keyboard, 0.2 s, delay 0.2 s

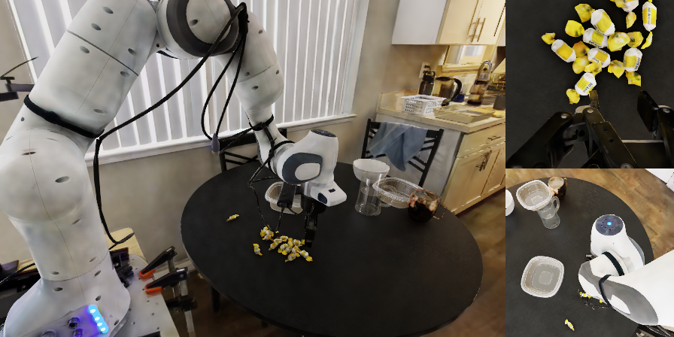R 179 542 675, -3 100 0, 23 1 97, 42. Camera 583, 0 41 91, 100 -1 0

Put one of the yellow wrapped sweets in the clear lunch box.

> a1 f7 s10 e6
